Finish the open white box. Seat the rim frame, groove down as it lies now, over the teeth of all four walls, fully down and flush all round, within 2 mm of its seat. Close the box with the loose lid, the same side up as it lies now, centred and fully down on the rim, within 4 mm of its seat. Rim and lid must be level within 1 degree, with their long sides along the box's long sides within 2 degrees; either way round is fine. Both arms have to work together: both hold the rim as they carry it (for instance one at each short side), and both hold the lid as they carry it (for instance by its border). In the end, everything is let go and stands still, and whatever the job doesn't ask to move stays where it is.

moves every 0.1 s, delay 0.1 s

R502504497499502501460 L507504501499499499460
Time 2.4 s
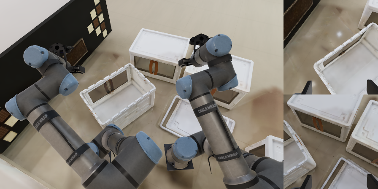C558 R560663399495586550600501508087 L405665389499587549600499504087

R504509494499505503460 L514509502499498499460
R510522486497511507460 L534522506497494497460
R515533478496517511490 L553533509496491496490
R521544471495523514463 L571543512494488495460
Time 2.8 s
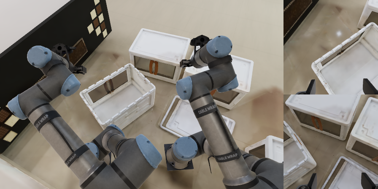C558 R562666397495587549600505502058 L411668390499588548600498507063

R524551466494527516477 L583550514494486494473
R527556462493529516489 L591553515493485493487
R529559460493531517489 L595555515493485493489
R530560459492531517500 L598555516493485494494
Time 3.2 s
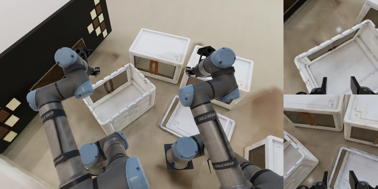C558 R568679389494589545596517479036 L430680395499591543598493519036

R531561459492531517500 L599555516493485494500
R532561459492531516500 L600554517493485494500
R532562458492532515500 L601554517493485495500
R533562458492532515500 L601553517494485495500
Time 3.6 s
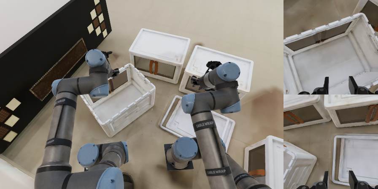C558 R577695379493592539583527451036 L457695400499593536594488533036

R533563458492532514500 L602552517494485495500
R533563457492531514500 L602551518494485496500
R534564457493531514500 L602551518494485496500
R534564457493531513500 L602551519494485496500
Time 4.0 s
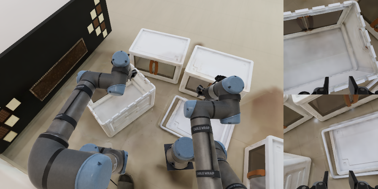C558 R585709370492593535566531432036 L478706405499595531589487544036

R534565457492531513500 L601551519494486496500
R534566457492531512500 L601552519494486496500
R534566457492531512500 L601553519494486497500
R534567456492530511500 L600554520495486497500
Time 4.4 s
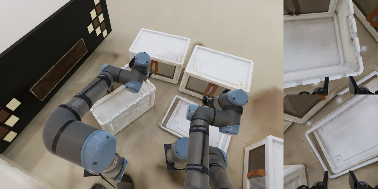C558 R594724360491595531543531415036 L502718411498597526583487555036

R533568456492530510500 L600555520495486497500
R533568456492529510500 L599557519495487497500
R532569456492529509500 L598558519495487497500
R531570456492528509500 L596561519495487498500
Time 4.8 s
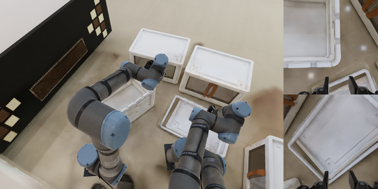C558 R604743349491596525515527405036 L528733417498598521574487566036

R529571457493528509500 L595563518495488498500
R527571457493528508500 L593567517495488498500
R525572457493527508500 L591569517495488498500
R523572458493526507500 L587574515495488498500
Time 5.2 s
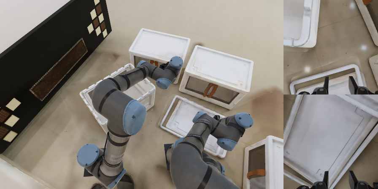C558 R610758341490597522494521403036 L548746422498598517568489572036

R521572459493525507500 L584577515495488498500
R517573460493525506500 L579582513495489499500
R514573461493524506500 L576586512495489499500
R510570463493523505500 L569588510495489499500
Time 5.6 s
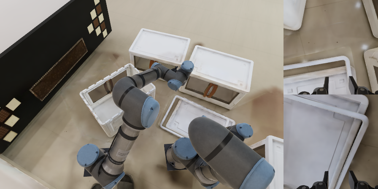C558 R616775331489598518472515405036 L568765427498599513560491579036

R507568465494521504500 L563589508496490499500
R503559470495518504500 L552581506496491499500
R501552475496515503500 L542574504497492499500
R499539481497511502500 L531557503497494500500
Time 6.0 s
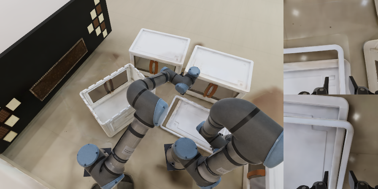C558 R618791324488598515456509410036 L582785429498600509554493584036

R499529486497508502500 L522544502498496500500
R499518491498505501500 L514528501
R499511494499503501500 L508517500
R500506497 L505509500
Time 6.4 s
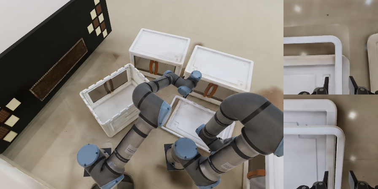C558 R618797321488598514451506413036 L587795430498600508551494586036

R500503498 L502505500
L501503500
hold
hold
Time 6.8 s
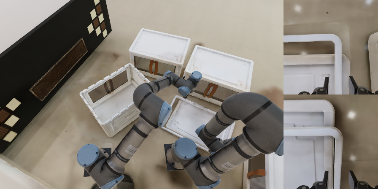C558 R618798320488598514450506414036 L587796430498600508551495586036

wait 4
R499503501 L501503501
R499507501 L501506502
R498518502 L501517503
R497527503 L502527504
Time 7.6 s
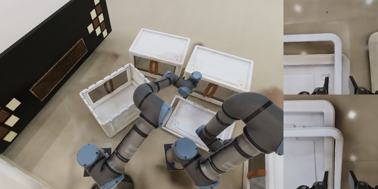C558 R618799320488598514450506414036 L588797430498600508551494586036

R497534502 L501534504
R498537502 L501538503
R498535501 L500535502
R499531501 L499532502
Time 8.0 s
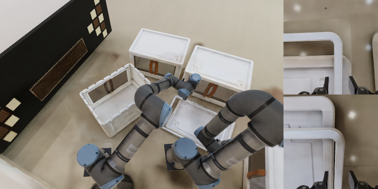C558 R617807321488598514450506414036 L588805431498600508551494586036

R499524500 L499524501
R499518500 L499518501
R499512500 L499511501
R499507500 L499507501
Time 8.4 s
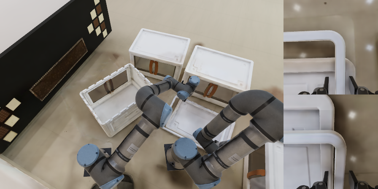C558 R617813321488598514450506414036 L588811431498600508551494586036

R500504501500501499464 L499503501500500499464
R500502501500501499464 L499502501500500499464
R500501501500501499464 L499501501500500499464
hold
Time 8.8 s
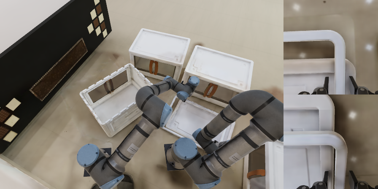C558 R618814321489598515450507414022 L588812431499600508551494586026

R498500498499500500478 L499500500500500500473
R498498498499500501484 L499499499500500500483
R498498499499500501484 L499499499500500501483
R499498499499500501484 L499499499500500501483
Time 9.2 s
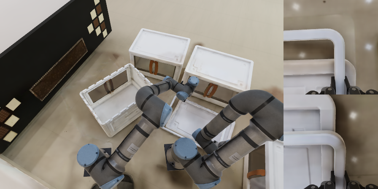C558 R617813321488598514449507414016 L588812431499600508551494586016

R500498499
hold
hold
hold
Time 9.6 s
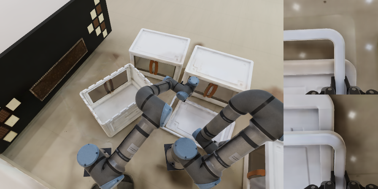C558 R617813321488598514449506414016 L588812431499600508551494586016

hold
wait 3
R501495500 L500494500
R501490500 L500489500
R501477500 L500476500
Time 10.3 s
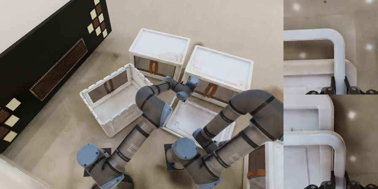C558 R617813321488598514449506414016 L588812431498600508551494586016

R500464500 L501462500
R506446502500497499490 L496443500500497500490
R512431504500494500490 L492429499500494500490
R519417506500491500490 L487416498499491500490
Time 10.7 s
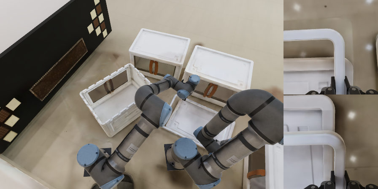C558 R618803321488598513450506413016 L587803431498600508550494587016

R525407508499489500490 L484407497499489500490
R528400510499488500490 L482402495499488500490
R529396510499487500490 L480398494499487500490
R526393513499486500490 L476397494499486501490
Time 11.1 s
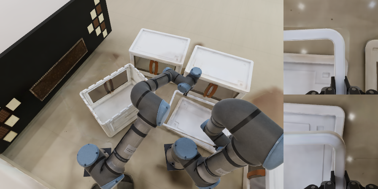C558 R625779324486598511460505409016 L583779430497600506540495591016

R523392515499486500490 L472396495499486501490
R513394519499485500490 L462398497499485501490
R505396523499485500490 L454400499499485501490
R490406529499485501490 L440410503499485501490
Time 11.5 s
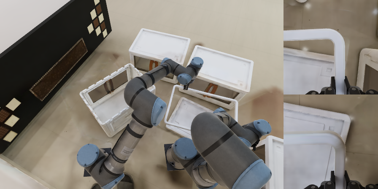C558 R629757328485599509470504405016 L576758429496600505530497595016

R478415533499486501490 L429418506499486501490
R465430537499486501490 L417432509499486500490
R456441540500486500490 L408443511499486500490
R448454543500486500490 L402455512499486500490
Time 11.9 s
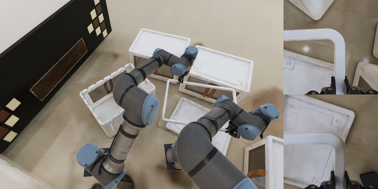C558 R623737336483598506481502402016 L559739430495600503519498598016

R443463545500486500490 L397464513500486501490
R440473547499486500490 L394473513500486501490
R438479548499486501490 L392479513500486501490
R436485550499485501490 L391484512500485501490
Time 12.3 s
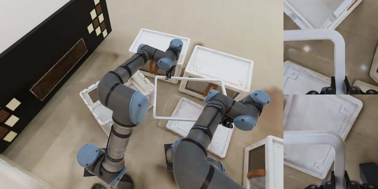C558 R607728348483598503495502400016 L531731433494600502506499600016

R434489550499485501490 L390488511500485501490
R433493551499485501490 L390491510499485501490
R432496552499485501490 L390494509499485501490
R430499552499485501490 L390496508499485501490
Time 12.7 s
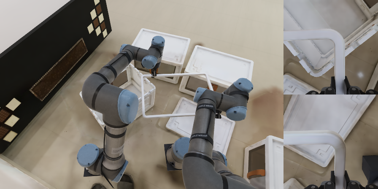C558 R593726359482598500506501400016 L508730435494600500495499600016

R430501554500485501490 L389498508500485501490
R428503555500484501490 L389500507500484501490
R427504556500484501490 L389502506500484501490
R426505558499484501490 L389503505500484501490
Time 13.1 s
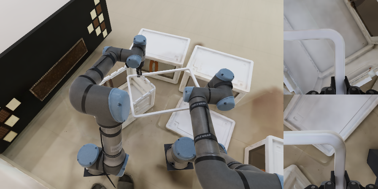C558 R576727371481598497518501402016 L481730435494600499482500598016

R425506559499484501490 L389504505500483501490
R424508561499484501490 L389505504500483502490
R423509562499483501490 L389505503500483502490
R421511563499483501490 L389506502500483502490
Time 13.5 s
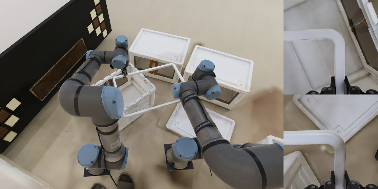C558 R557728385481598494532500405016 L455731436493600497468500595016

R419512565500482501490 L388507501499482502490
R417513566500482501490 L389507500499482502490
R416513567500482501490 L390508499499482502490
R418513566500482501490 L394508499500482502490
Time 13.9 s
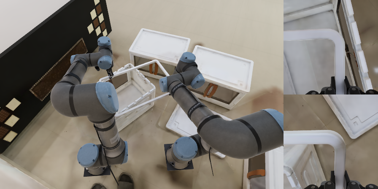C558 R537731400482598491545500411016 L429734435493600495455501589016

R420513565499483501490 L399508498500483502490
R429512558499485500490 L412507498500485501490
R437511550499487500490 L424507498500487501490
R452509538500490500490 L442505498500490501490
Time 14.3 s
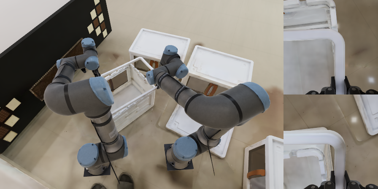C558 R518734414483598488557500418016 L406736434493600494443500582016

R464507529500492500490 L457503499500492501490
R477504519500495500490 L472502499500495501490
R487502511500497500490 L483500500500497501490
R493501506 L490499500
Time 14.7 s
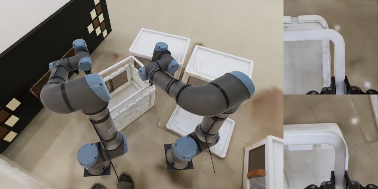C558 R509736421483598486562500422016 L396737433493600494438500579016

R497500503 L495498500
L497498501
L498498501
L498498501
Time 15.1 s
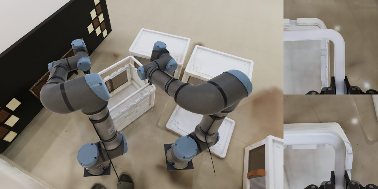C558 R509736421483598486562500422016 L395737433492600494438500578016

L498499500
hold
R500501497 L498500497
R499502495 L498500495
R498504487501500500490 L496503487
R496506480 L495506480501500500490
R495510474 L494510474
R494514471 L493514471
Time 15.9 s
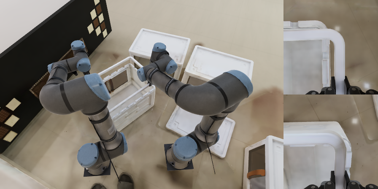C558 R508737418483598487563500422016 L394738430492600494438500578016

R495517474501500500490 L494516474
R496519478 L495517478
R498516485 L497515485
R499514491 L498512491
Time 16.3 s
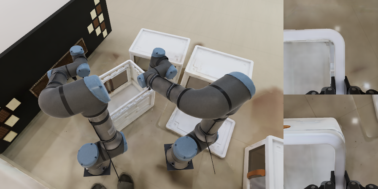C558 R506741412483598487563501422016 L393743424492600494437500578016

R500509495 L499508495
R501505497 L499504497
R501503498 L500502498
R501502499
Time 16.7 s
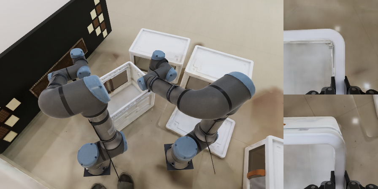C558 R506743411483598488563501422016 L393745423492600495437499578016

R501501499
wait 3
R501502499 L500500500
R501503499 L500501500
R501504499 L500502500
R501505499 L500503500
R501505499 L500504500
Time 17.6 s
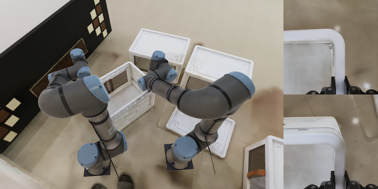C558 R506744411483598488563501422016 L393745423492600495437499578016

R501505499 L500504500
R501505499 L500504499
R501505499 L500504499
R501505499 L500504499
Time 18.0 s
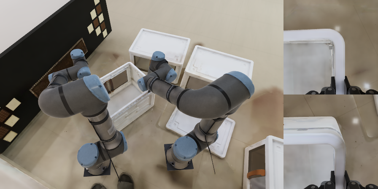C558 R506745411483598488563501422016 L393746423492600495437499578016

R501505499 L500504500
R501505499 L500504500
R501505499 L500504500
R501505499 L500504500
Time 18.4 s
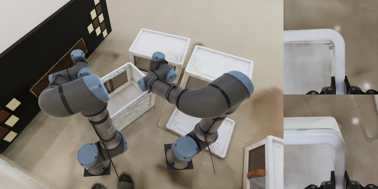C558 R506746411483598488563501422016 L393747423492600495437499578016

R501505499 L500504500
R501505499 L500504500
R501505499 L500504500
R501505500 L500504500
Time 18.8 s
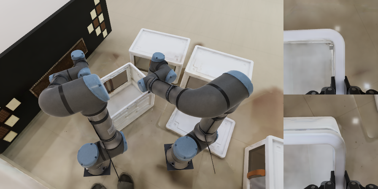C558 R506747411483598488563501422016 L393748423492600495437499578016

R501505500 L500504500
R501505500 L500504499
R501505499 L500504499
R501505499 L500504499
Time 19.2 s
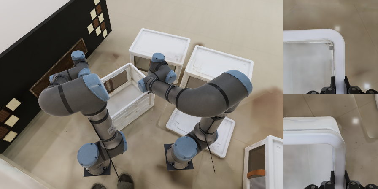C558 R506748411483598488563501422016 L393749423492600495437499578016

R501505499 L500504499
R501505499 L500504499
R502505499 L500504499
R500500500 L500500500
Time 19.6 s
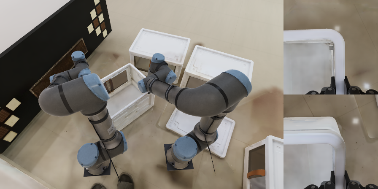C558 R506749411483598488563501422016 L393750423492600495438499578016

hold
L500499499
L501498499
L501498499
L501498499
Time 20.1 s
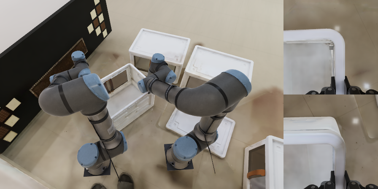C558 R506749411483598488563501422016 L393749423492600495438499578016

L501498500
R500500500500500500534 L501498500500500500534
R500500500500500500534 L501498500500500500534
R500500501500500500534 L501498500501500500534
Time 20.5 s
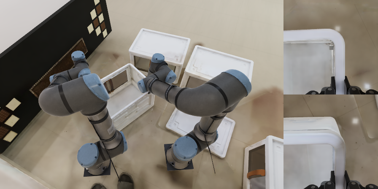C558 R506749411483598487563501422016 L393749423492600494437500578016

R500500501500500500534 L501498500501500500534
R500500500500500500524 L500499501501500500529
R500500500500500500509 L500500500500500500514
hold
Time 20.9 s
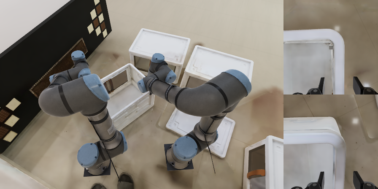C558 R506748411483598488563501422050 L393749423492600495437499578050

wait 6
R500494500 L500494501
R500488500 L500488501
R501470500 L501470501
R502453500 L502452500
R526456492502498500500 L520444494502498500500
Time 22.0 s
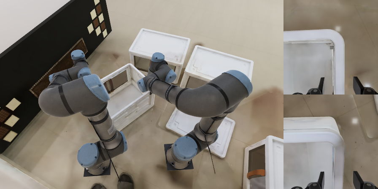C558 R506745411484598487563500422050 L393745423493600494437500578050

R550464484503496499500 L539441489503497499500
R573484477504494498500 L557450483504495498500
R588502471504493498500 L570460479504495498500
R596517468503493497500 L578471476504495497500
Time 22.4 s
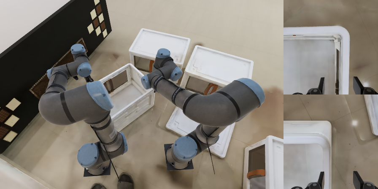C558 R519737408485598489565502424050 L403732421493600496435498576050

R600527467503493497500 L582480473503495497500
R601532467503493497500 L584486473503495497500
R601535466503493497500 L585489472503495498500
R601537466503493497500 L585492472503495498500
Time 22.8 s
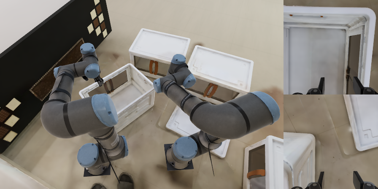C558 R543744401488599491570502428050 L423727415495600499432498573050

R601538466503493497500 L586494471503495498500
R601539466503494497500 L587496471503495497500
R601540466503494497500 L587498470503495497500
R601541466503494497500 L588500470503495497500
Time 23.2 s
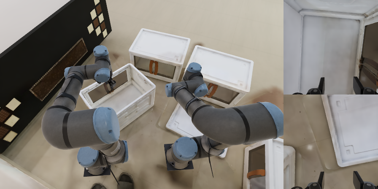C558 R568753394491599493574502432050 L444726410497600501429497570050

R600541466503494497500 L589501470503495497500
R600541466503494498500 L590504470503495497500
R600541465502494498500 L591506470503495497500
R600541465502494498500 L593509469503495497500
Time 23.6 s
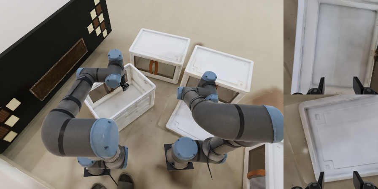C558 R593763388493600495577502436050 L466727404499600503426497567050

R600541465502494497500 L594513469502495497500
R601541466502494497500 L595519469502495497500
R601541467502495497500 L596523469502495497500
R600541467502495497500 L597530470502495497500
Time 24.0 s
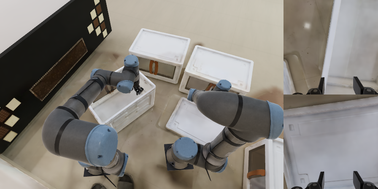C558 R617773381495600496580502440050 L489730397501600505423498564050

R599541467502495497500 L598535470503495497500
R595540468502495498500 L597544472503495497500
R592539469502495498500 L595551473503495497500
R585537471502496498500 L590561476503495497500
